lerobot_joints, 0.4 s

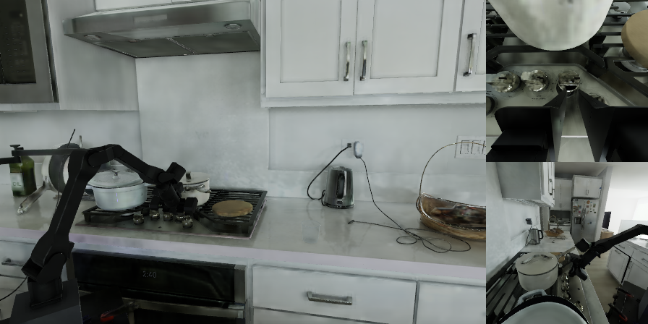R joints 25 117 81 -16 -13 -16, 450 258 52, 44 46 -77, 72 -70 -1, 17. Camera 78 -829 456, 53 83 -17, 84 -54 -1
{"j1.pos": 25.5, "j2.pos": 117.4, "j3.pos": 81.1, "j4.pos": -16.3, "j5.pos": -13.1, "j6.pos": -15.6, "grip.pos": 19}

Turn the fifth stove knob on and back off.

{"j1.pos": 24.0, "j2.pos": 113.5, "j3.pos": 75.1, "j4.pos": -14.4, "j5.pos": -14.1, "j6.pos": -16.9, "grip.pos": 23}
